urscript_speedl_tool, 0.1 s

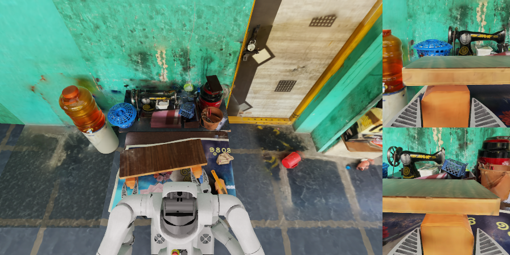R 80 1379 458, -22 31 93, 97 0 23, 72. L -367 1383 379, -14 22 97, 99 0 14, 65. Camera 1507, 2 86 51, 100 -3 0

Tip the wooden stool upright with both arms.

speedl(in_tool([0.012, -0.069, 0.098, -0.04, 0.08, 0.03]), a=5) # right
rq_move(113) # right
speedl(in_tool([0.010, -0.082, 0.125, -0.05, 0.08, 0.02]), a=5) # left
rq_move(130) # left
